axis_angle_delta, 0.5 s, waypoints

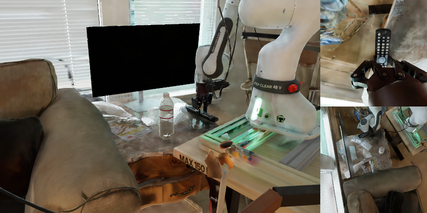R 451 -238 260, 0 0 -100, 5 100 0, 51. Camera -329 780 781, 68 -63 -36, -68 -73 0

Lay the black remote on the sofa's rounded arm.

position: 0.2 0.0 -0.2; rotation: 0.72 -0.69 0.06 0.2; gripper: 0.7
